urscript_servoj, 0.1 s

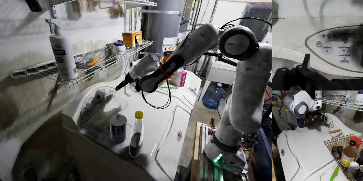R joints -3 11 -1 -130 -2 182 3, 690 -32 148, 66 -3 -75, 5 100 1, 84. Camera 260 658 619, 34 -78 -52, -90 -43 5
servoj([-0.0447, 0.1834, -0.0092, -2.2632, -0.0411, 3.1812, 0.0576])
rq_move(0)

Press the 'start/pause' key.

servoj([-0.0425, 0.1944, -0.0111, -2.2523, -0.0417, 3.1843, 0.0582])
